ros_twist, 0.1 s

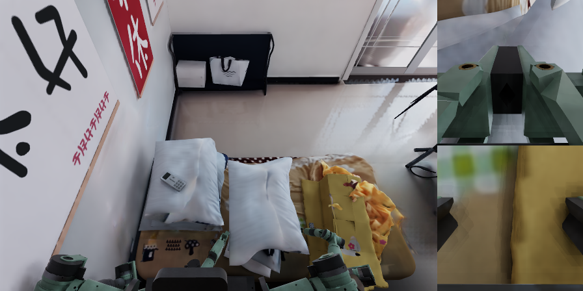R 482 -663 31, 40 -5 -91, -10 -99 0, 74. L 369 -110 284, 78 -42 -46, 40 -23 89, 0. Camera -109 -61 1609, 65 0 -76, 0 -100 0

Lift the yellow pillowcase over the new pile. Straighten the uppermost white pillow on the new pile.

right_twist: {linear: {x: 0.007, y: 0.003, z: -0.005}, angular: {x: 0.00, y: 0.00, z: 0.00}}
right_gripper: {position: 0.075}
left_twist: {linear: {x: 0.000, y: 0.000, z: 0.000}, angular: {x: 0.00, y: 0.00, z: 0.00}}
left_gripper: {position: 0.000}
